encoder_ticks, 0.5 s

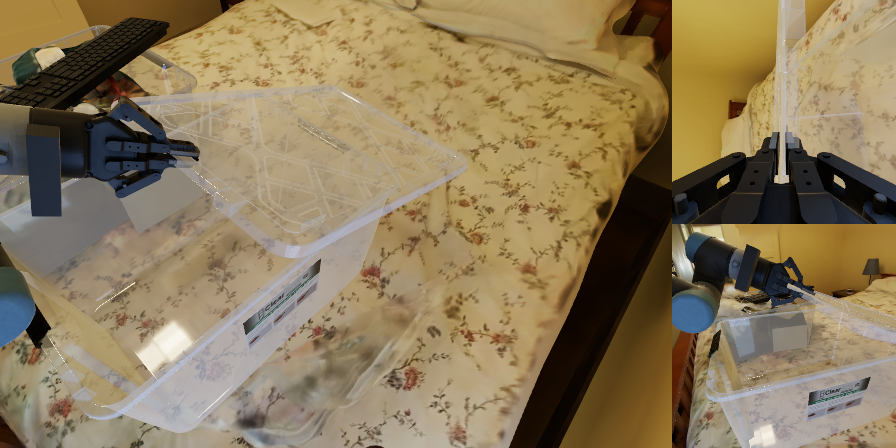R joints -183 -89 125 -189 -111 89, 576 12 364, 81 -41 -43, -46 2 -89, 6. Camera 408 -396 718, 47 40 -79, 65 -76 0
-38,1033,3472,-101,785,3066,6

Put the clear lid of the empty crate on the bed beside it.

-41,1032,3469,-107,787,3066,0
